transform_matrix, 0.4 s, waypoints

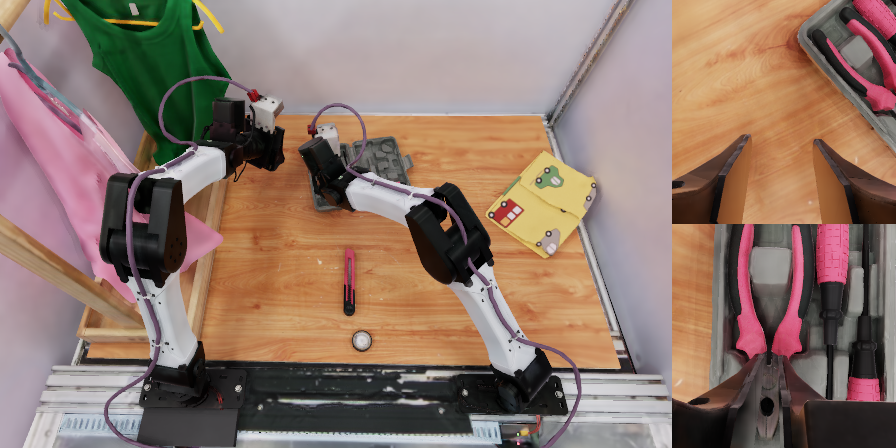R 494 64 39, 78 16 -60, 21 -98 2, 12. L 521 187 104, 70 -40 -59, -49 -87 1, 41. Camera -118 11 854, 51 3 -86, 2 -100 -2
right matrix: 0.583 0.211 0.785 0.494 0.144 -0.977 0.156 0.064 0.800 0.022 -0.600 0.039; gripper: 0.012
left matrix: 0.523 -0.493 0.696 0.521 -0.283 -0.870 -0.404 0.187 0.804 0.015 -0.594 0.104; gripper: 0.041

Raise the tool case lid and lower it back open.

right matrix: 0.566 0.218 0.795 0.500 0.130 -0.976 0.174 0.068 0.814 0.005 -0.580 0.088; gripper: 0.011
left matrix: 0.522 -0.492 0.696 0.521 -0.283 -0.870 -0.403 0.187 0.805 0.014 -0.594 0.104
